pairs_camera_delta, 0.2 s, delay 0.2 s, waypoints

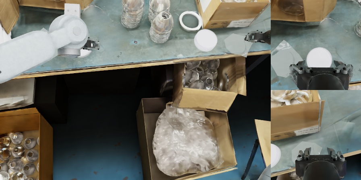R 463 -198 1032, -4 -12 99, 99 12 5, 59. L -203 -156 960, -11 -3 99, 99 0 11, 101. Camera 866, 10 -36 -93

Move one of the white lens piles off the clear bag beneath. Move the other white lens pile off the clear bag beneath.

R: position x=-4 y=+4 z=+15 rotation rx=+0.1 ry=-0.2 rz=-0.1 grip=-5 | L: position x=+0 y=+1 z=+4 rotation rx=+0.0 ry=+0.2 rz=-0.1 grip=-3
